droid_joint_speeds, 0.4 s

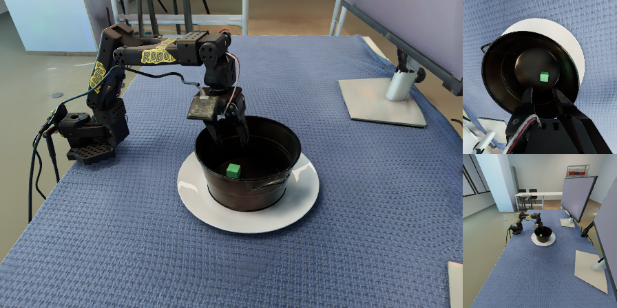R joints 17 29 -33 91 4, 247 -77 85, 7 -5 -100, -96 27 -8, 35. Camera 263 -489 388, -2 78 -63, 100 2 -2

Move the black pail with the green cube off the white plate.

[0.04, -1.00, 0.90, -0.09, 0.01, 0.64]
